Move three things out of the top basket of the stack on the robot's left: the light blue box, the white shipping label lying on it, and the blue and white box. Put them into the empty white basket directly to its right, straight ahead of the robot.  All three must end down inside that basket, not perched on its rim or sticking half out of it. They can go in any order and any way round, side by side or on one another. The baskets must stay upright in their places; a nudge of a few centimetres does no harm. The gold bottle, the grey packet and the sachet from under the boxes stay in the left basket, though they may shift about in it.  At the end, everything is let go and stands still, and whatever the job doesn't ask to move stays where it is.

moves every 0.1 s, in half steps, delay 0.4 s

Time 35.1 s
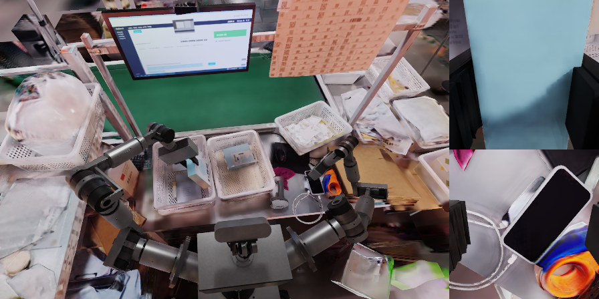C557 R610778394495598520572490568071e653759361 L458732382533594508592466517037e402636317

L584576518503498483500
L579590515500500493500
L582592515500500493500
L581592514500502493500
L579594515500502493500
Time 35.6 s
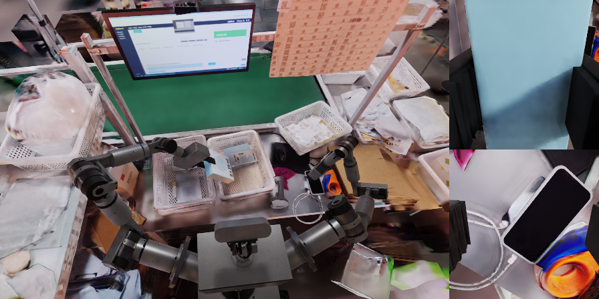C557 R610778394495598520572490568071e653759361 L479741387558579517578439516037e399641327

L579594515500500493500
L576592514500500493500e564578562
L575590513501500494500
L555576508
L534560500
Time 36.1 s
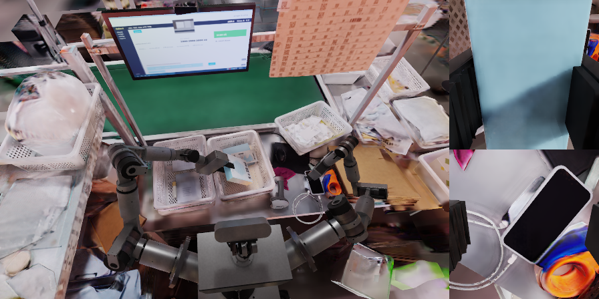C557 R610778394495598520572490568071e653759361 L502763393565574519572432515037e414655348

L521542502
L516532501
L507516500499500498535
L499504498499500498535
L493508497499500506512
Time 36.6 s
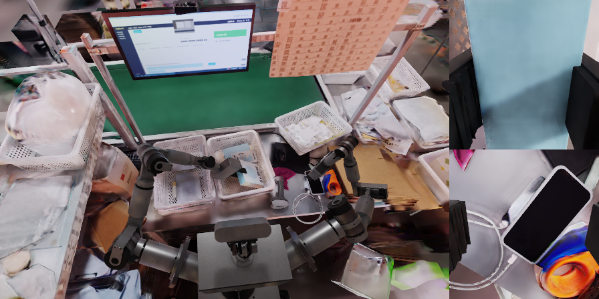C557 R610778394495598520572490568071e653759361 L517782396567571520570430515037e427671360

L490516497498500511500
L489520495496500515500
L486524498496500518500
L486524498498500518500
L487524495497500520500
